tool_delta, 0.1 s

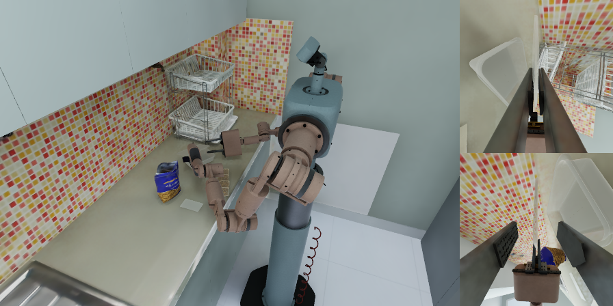R -121 858 1318, -99 13 -7, 15 94 -29, 55. L -203 845 1236, -24 33 91, -19 -94 29, 5. Camera 951, 0 56 83, 100 0 0

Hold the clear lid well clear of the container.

R501499497500500501501 L501498500500500500495
